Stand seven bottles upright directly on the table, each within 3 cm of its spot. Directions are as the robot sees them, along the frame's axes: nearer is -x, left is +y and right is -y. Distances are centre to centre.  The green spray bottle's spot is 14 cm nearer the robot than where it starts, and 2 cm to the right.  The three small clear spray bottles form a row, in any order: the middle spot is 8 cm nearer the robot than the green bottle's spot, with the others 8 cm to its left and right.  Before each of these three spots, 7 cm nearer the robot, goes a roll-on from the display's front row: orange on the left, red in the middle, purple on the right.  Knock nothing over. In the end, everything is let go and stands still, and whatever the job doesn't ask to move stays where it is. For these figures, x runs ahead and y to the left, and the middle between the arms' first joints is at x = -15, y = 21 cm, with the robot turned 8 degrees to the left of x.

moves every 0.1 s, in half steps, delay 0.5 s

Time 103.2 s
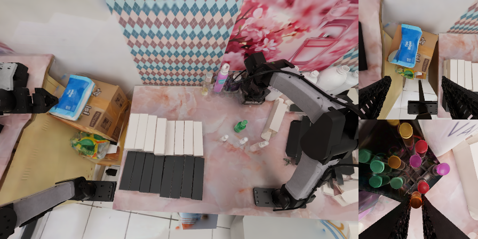C569 R582661340526594523562502422016 L387600305502586551600499497094

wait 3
R500484500
R500468500
R499446502
R499424502
R501408498
R502404494
R502430492
R503460488
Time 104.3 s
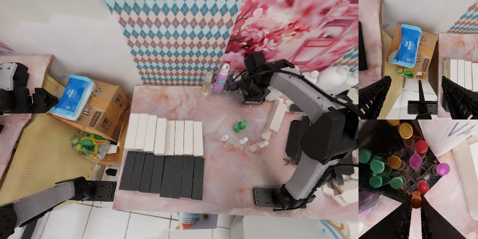C569 R582660341526594523562502422015 L387600305502586551600499497094

R506490479490500497490
R505494483492500498490
R503492490
R502492492
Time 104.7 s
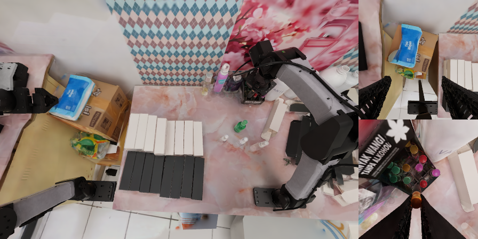C569 R582646344525593527562506422015 L387600305502586551600499497094

R502492494
R501494498
hold
hold
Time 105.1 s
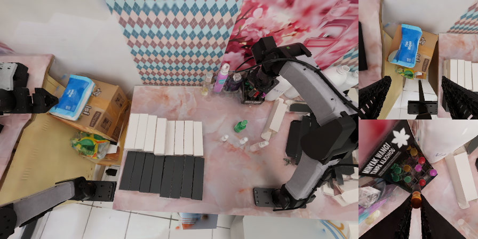C569 R582646342525594524562503422015 L387600305502586551600499497094

hold
hold
hold
R476498483500496500490
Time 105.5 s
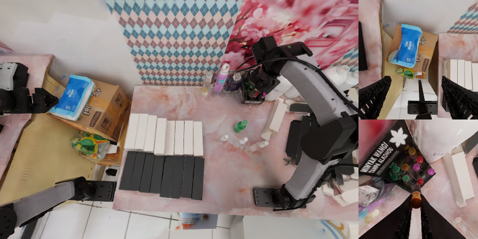C569 R582645341526594523562502422015 L387600305502586551600499497094

R451496466500494500490
R433494449500492500490
R440492453500494500490
R441476449506494502490
R444464448510494503490
R436462437510492503490
R448464453510494503490
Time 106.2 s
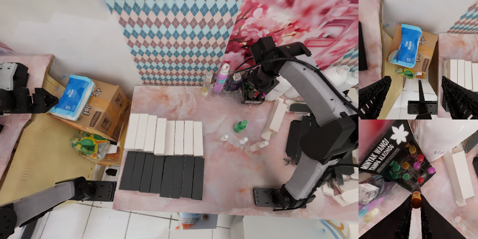C569 R578647339526594522565500424015 L387600305502586551600499497094

R446468453510492503490
R448472447508492502490
R438472436506492502490
R449470449507494504490
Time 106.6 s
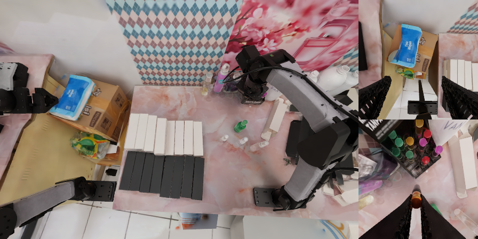C569 R568647332525594522570498429015 L387600305502586551600499497094

R450470447507494504490
R451472442505494503490
R443472433505492503490
R455472443505494503490
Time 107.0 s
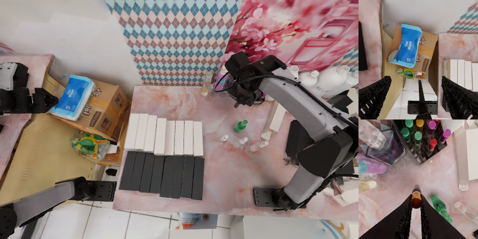C569 R559645326523594525576499435015 L387600305502586551600499497094

R456472441504494501490
R456472439504494501490
R447470434504492501490
R456470447505494503490
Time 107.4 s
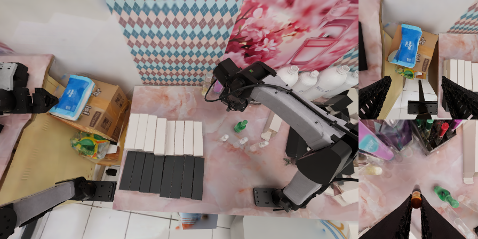C569 R548644320520594527580500440015 L387600305502586551600499497094

R462468442507494504490
R465468437507494506490
R462468424507490506490
R469470405505488505490
